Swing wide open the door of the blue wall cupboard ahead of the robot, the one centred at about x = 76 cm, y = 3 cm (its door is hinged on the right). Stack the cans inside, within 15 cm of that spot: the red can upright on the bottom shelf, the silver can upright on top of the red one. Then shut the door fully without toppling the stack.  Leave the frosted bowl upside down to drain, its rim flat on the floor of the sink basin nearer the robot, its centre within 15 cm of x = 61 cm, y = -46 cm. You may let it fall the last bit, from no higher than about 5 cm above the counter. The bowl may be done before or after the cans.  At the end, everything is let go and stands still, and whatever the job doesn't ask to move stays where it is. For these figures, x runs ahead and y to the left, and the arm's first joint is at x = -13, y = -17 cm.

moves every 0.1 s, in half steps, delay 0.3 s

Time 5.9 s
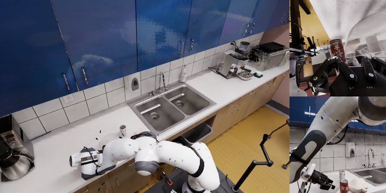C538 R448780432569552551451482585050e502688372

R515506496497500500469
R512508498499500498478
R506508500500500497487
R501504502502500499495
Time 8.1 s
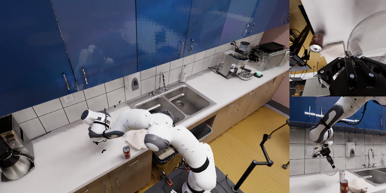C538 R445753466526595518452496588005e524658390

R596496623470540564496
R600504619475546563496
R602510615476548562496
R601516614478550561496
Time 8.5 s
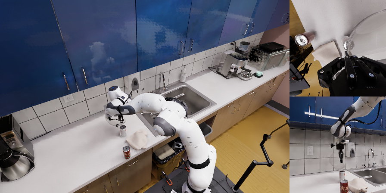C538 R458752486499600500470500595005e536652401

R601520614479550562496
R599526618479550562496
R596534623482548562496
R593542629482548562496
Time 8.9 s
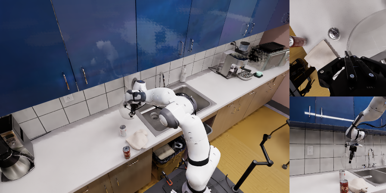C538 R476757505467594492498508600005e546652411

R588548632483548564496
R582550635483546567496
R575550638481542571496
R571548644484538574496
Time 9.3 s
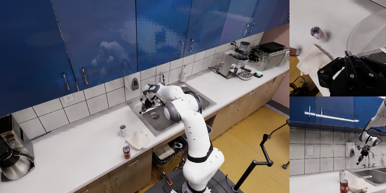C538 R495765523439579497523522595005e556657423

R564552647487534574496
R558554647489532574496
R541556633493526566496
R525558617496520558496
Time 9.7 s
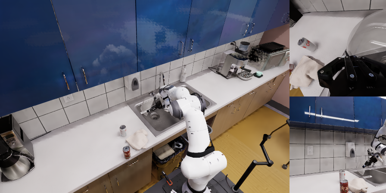C538 R510776540417555508536542583005e567672436

R504556586501510541496
R489550562505502527496
R481542542507498518496
R481532534507496512496
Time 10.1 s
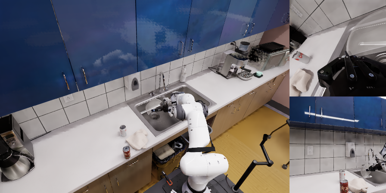C538 R519789554407533519535557575005e576692447

R486524527506496510496
R492520525505498509496
R494512521505498509496
R496512517504498507496
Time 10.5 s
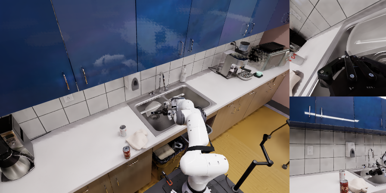C538 R517800557406529519533557575005e578706449

R495516512502498506496
R495520510502498506496
R495516507
R497514505
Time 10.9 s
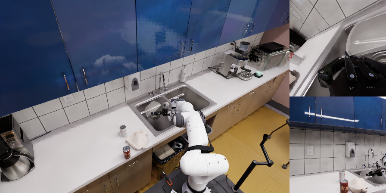C538 R517802559406527519532557576005e578712450

R498512504
R497512503
R498512501
R498512501
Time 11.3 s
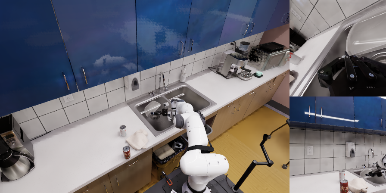C538 R516802559405526519531556577005e578714450

R498512501
R498512501
R498512501498500504518
R498512501498500504518
R498512501498498504517
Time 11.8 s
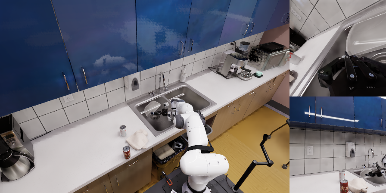C538 R516802559405526519531556577005e578715450

R500502506500498503508
R499488511
R499482508
R500484506
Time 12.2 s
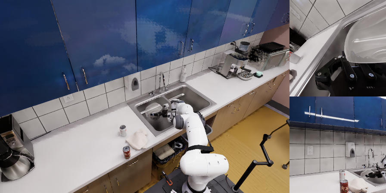C538 R516806558405526519531557576023e578717450

R502490499
R502498493
R502502493
R500504494
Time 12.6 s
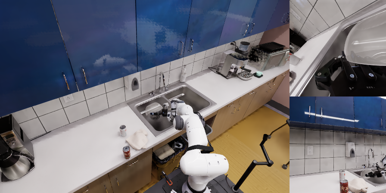C538 R516803560405525519531557576023e578718449

R504504489498502494500
R508504485497504487500
R521508469492508472500
R532510457489512459500
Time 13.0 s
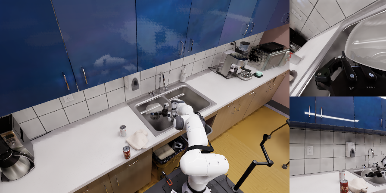C538 R517804560405525518530557576023e578717449

R545508439486516443500
R555504422485518432500
R557500415485518432500
R557494413484516438500
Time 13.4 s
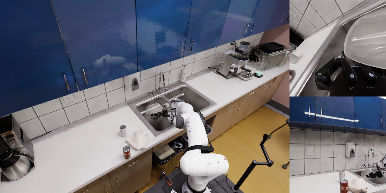C538 R519807558409536521539556573023e576709449

R547474419494506453500
R538456427502496462500
R515422427515480469500
R492392426525466471500
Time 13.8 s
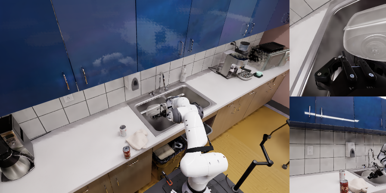C538 R523809551424561523558546567023e569692446

R466364416535452470520
R448346408541442471520
R438340401544438471518
R435338398548436473509
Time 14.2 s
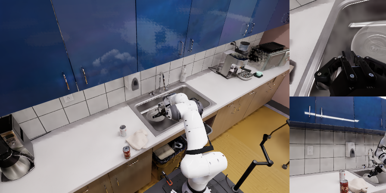C538 R519795543429568516548531582030e564676439

R436342399549438474500
R439346400552438475500
R442348403553438476500
R442350403554438478500
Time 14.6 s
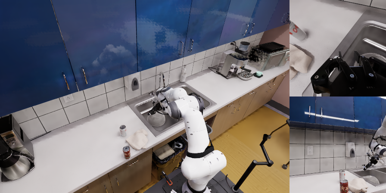C538 R506774534432573509524510597043e560662429

R441350406556438479500
R443352407557438481500
R441352408560440481500
R441352408560440481500
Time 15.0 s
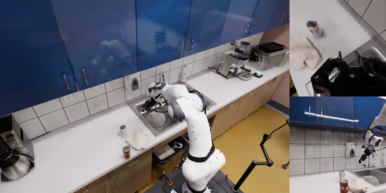C538 R493752523437578506490485598043e559650415

R440354410561440483500
R440354410562440484500
R441356411564442486500
R441356411564442486500
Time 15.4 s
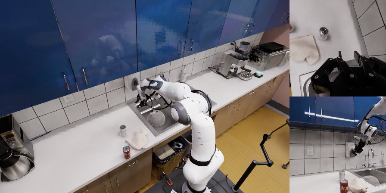C538 R480729512443582509458462582043e560641402

R441356411564444486500
R441356411564444486500
R442356413567444486500
R442356416567444486500
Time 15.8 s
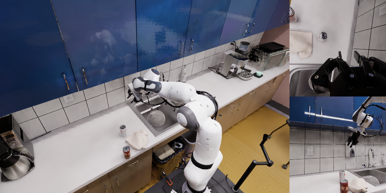C538 R466704499446582518431445547043e565635389

R442356416568444487500
R439354418568444487500
R436352418568446487500
R435350419569446486500
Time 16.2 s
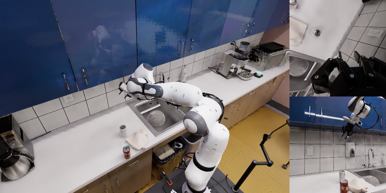C538 R454682487447579529419442507043e568632380

R435348419569446486500
R435348419571446488500
R435348419571448488500
R435350419571450488500
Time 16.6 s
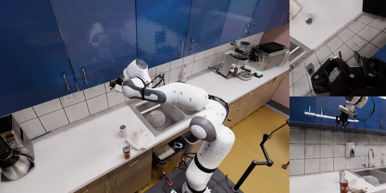C538 R445663476444573539417451472043e571631375

R436360421567452486500
R438368427565454487500
R446388439556462489500
R450404450549466490500
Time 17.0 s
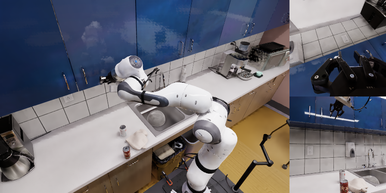C538 R434641463438562548425472440043e572631372

R456432469538474492500
R459454482529480494500
R469474495519486497500
R477486498513490500500
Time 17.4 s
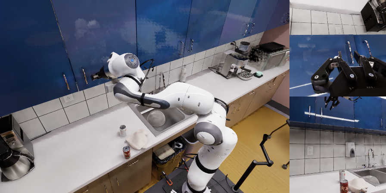C538 R427626454434554552435493424043e571631372

R484490500508490501500
R490490498508492501500
R492490496506492500500
R493490495506492500500
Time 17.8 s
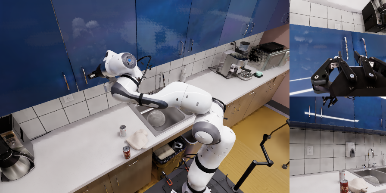C538 R424624454433552553437498422043e569632372

R493494495504494502500
R495496497
hold
hold
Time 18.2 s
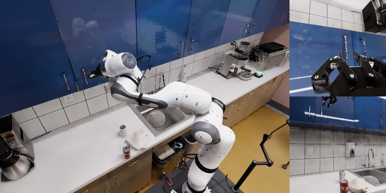C538 R424622453432550553439500421043e569632373

hold
hold
hold
hold
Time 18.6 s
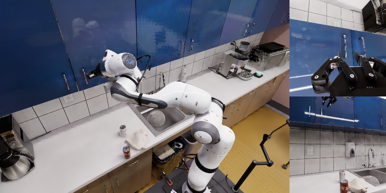C538 R423622453431550552440500420043e568632373

hold
hold
hold
hold
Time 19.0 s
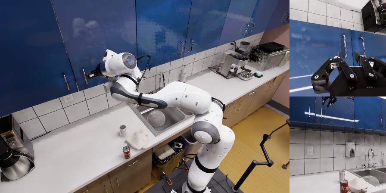C538 R423623453431550552440500420043e568632373

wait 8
R489510509
R476518518
R453534531
R434544543
R426544549
R425536550
R436520546
R447508539
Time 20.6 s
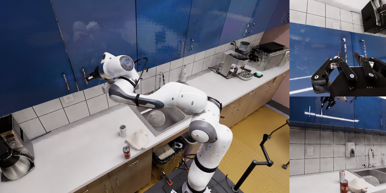C538 R418629457431551551441499420043e564633376

R459500529
R468494524
R476492518
R482490515
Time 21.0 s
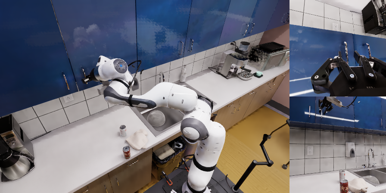C538 R411634461430551550441499419043e558635380

R485490513503504500460
R488490513503504500460
R489490512503504500460
R491494511500504500469
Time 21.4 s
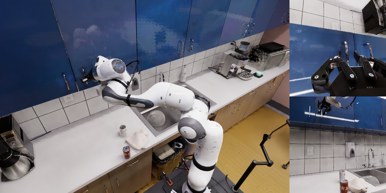C538 R409635462430551550441499419041e556635382

R494498508500504500478
R498500504499502498487
R497502500499502498492
R497500500499500498492
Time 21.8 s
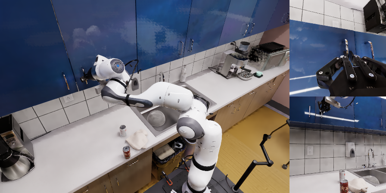C538 R408633464431550552440500420008e555636382

R497500500499500498492
hold
hold
hold
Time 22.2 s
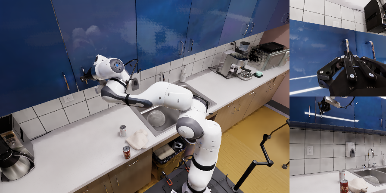C538 R408633464431550552440500420009e554636382

hold
R508500485500498500492
R521500469500494500492
R543500445500492500492
R564500420500488500492
R600500389500482500492
R629500368498476501492
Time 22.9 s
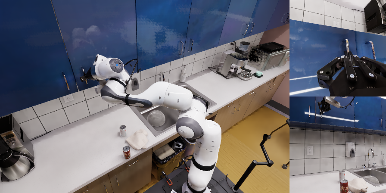C538 R408633463431551552440500420009e556635381

R657500357500474503492
R675500357500474503492
R692500367501474504492
R699500379502474506492
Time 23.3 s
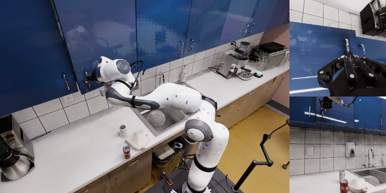C538 R418633452428552546446500416008e568633374

R706500397502476506492e713538412
R711500412502476506492e711556422
R715500429502476506492
R718498442502476506492
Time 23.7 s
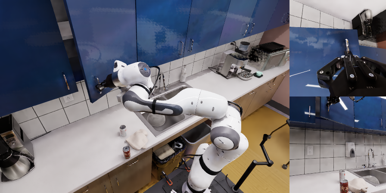C538 R443633434423553536457500410009e594633363

R719498462504478507492
R718498476504478507492
R716498493504478507492
R712498507505478509492
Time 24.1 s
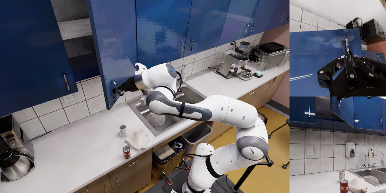C538 R465633427420554528466499406009e615640357

R707498525505478509492
R698498537505480509492
R688498553505480509492
R679500564506480510492
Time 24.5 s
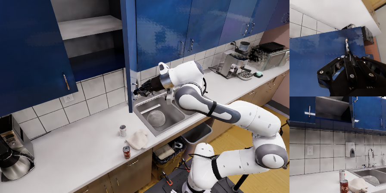C538 R494633425418554518477499403009e635654356

R664500574506482508492
R652500578507482505492
R623502574507484502492
R598502567507484502492
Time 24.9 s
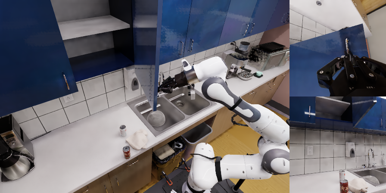C538 R521633432415551509488497401009e647667357

R564502551506486500492
R541502536507488499492e502498521
R518502519507492499492e498496510
R504502507507496499492
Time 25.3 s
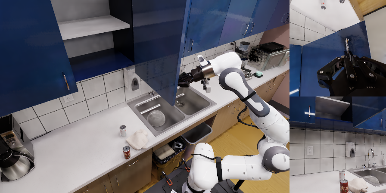C538 R540633443413550503494497400009e651672360

R496502501507498499492
R492502499506498498492
R492502499506498498492
R492502499507498499492
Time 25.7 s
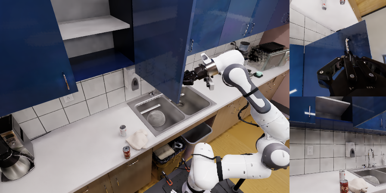C538 R543633446413549501497497400009e651673363

R492502499507498499492
R492502499507498499492
R492502499507498499518
R492502499506498498518
R492502499504498499518
R496500498503500500509
R499498496
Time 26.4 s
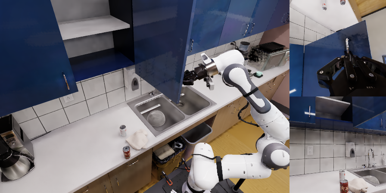C538 R543633446413550501498499400017e651672363

R505496493
R505496490
R504498492
R501498492
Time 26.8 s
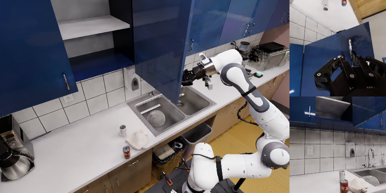C538 R542633447414551502498500400027e650671363

R498500491
R498500491
R498502491
R518490493
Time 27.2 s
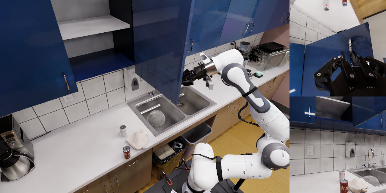C538 R543633447414551503497500400027e650671362

R539478496
R557468496
R573462493500498497500
R569484470504500486540
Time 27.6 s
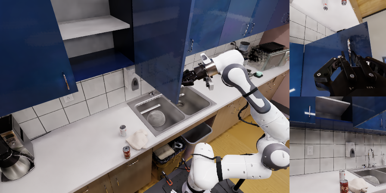C538 R544631446413549503497501400027e651672362

R558506448506504476540
R543544414510508463540
R535574392516514450540
R519608380517518439540
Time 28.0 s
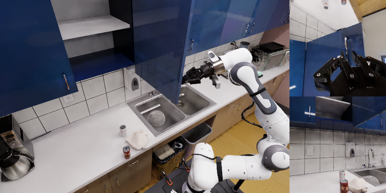C538 R552628442413550503498502400038e651674358

R509630374519518432533
R493650386519514426525
R480658399519508424516
R463664422521500422508
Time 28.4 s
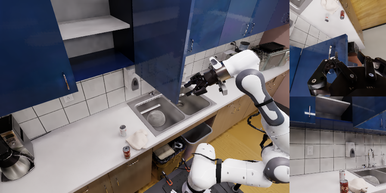C538 R554638424428569511497512401072e649676346

R453666438522494421500e474482469
R440664459525486421500e472460492
R431660477527480420500
R419650497526474423500
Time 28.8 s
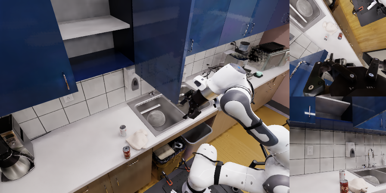C538 R546662408458589519505524403088e645676336

R405642512528468427500
R396634525527462430500
R390630530529458431500
R383626535530456436500
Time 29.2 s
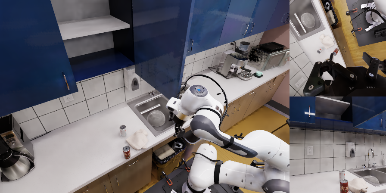C538 R534687403490595528526530408088e639667336

R378624538529454439500
R374624540529452441500
R370624541529450444500
R366626540529448447500
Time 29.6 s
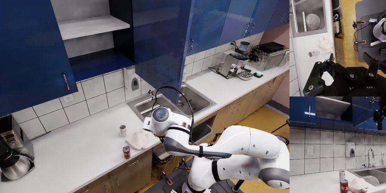C538 R519709406511590542554530421088e625650343

R365628538530446451500
R361628536531448456500
R355630536532448460500
R353636530533448464500
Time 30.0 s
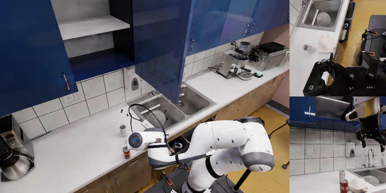C538 R503729411520578559580521444088e600636352

R350644527531446469500
R356644519529448476500
R365640517529452481500
R387620514527462488500
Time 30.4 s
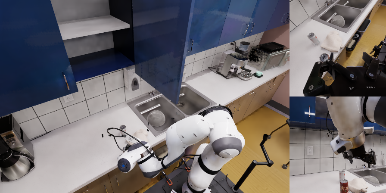C538 R487749416515562577596509474088e571633363

R402598514526468494500
R421566514520478499500
R435540519517484504500
R450512518514492507500
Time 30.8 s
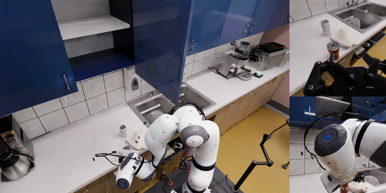C538 R474770418502553585600498498088e546639375

R459494516512496508500
R463482512511498509500
R467478510511498509500
R468478509511498509500
